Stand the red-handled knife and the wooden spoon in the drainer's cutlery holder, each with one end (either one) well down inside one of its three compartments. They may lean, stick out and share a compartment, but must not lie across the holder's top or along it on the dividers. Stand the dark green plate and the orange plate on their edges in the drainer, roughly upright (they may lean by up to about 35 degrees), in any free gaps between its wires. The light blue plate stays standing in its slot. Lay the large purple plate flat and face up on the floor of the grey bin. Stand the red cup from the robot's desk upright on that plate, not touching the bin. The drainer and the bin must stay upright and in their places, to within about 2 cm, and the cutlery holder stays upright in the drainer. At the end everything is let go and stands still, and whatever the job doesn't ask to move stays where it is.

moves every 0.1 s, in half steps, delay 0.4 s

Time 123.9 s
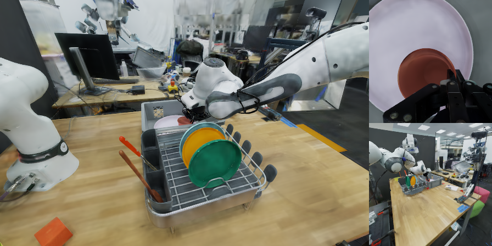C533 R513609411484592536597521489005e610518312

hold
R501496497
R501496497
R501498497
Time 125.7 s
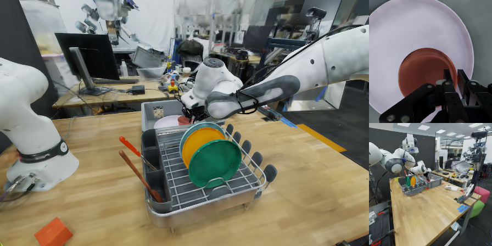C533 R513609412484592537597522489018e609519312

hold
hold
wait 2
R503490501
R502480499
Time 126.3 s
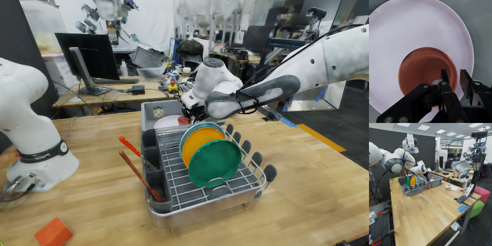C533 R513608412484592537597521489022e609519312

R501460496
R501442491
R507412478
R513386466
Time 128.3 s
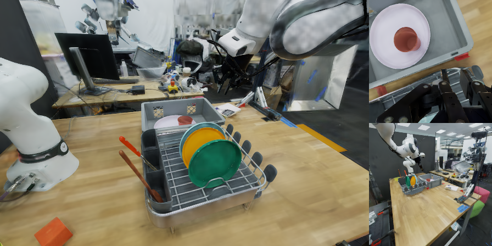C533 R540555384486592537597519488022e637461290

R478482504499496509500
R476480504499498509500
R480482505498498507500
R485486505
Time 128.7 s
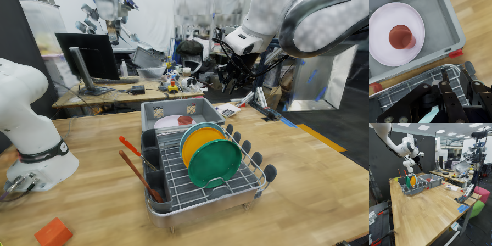C533 R543554382487592537598518488022e638458286

R489490506
R494496506
R496500506
R497504503
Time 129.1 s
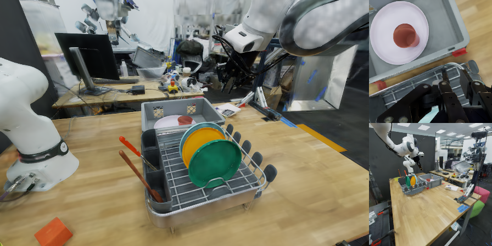C533 R541553382485592536597521489022e638458286

R496504501
R498506501
R498506501
R498506501
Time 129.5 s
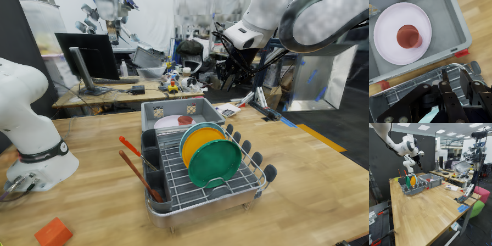C533 R540551382484592536597522489022e638458286

R498504501
hold
hold
hold
hold
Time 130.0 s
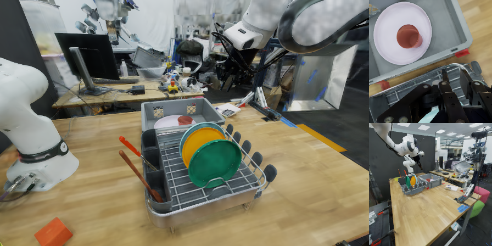C533 R540552382483592536597522489022e638459286

hold
hold
hold
hold
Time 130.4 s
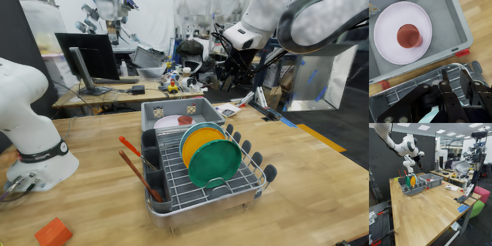C533 R540552382483592536597522489022e638459287

hold
hold
hold
hold
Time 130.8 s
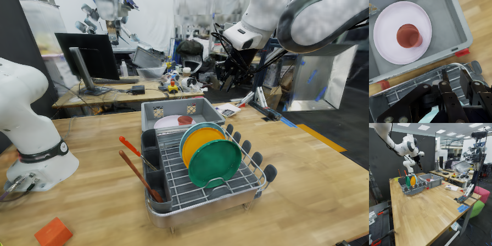C533 R540552382483592536597522489022e638459287

hold
hold
hold
hold
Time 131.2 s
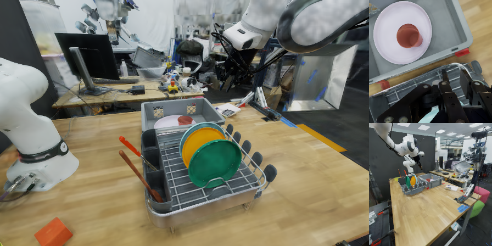C533 R540552382483592535597522489022e638459287

done
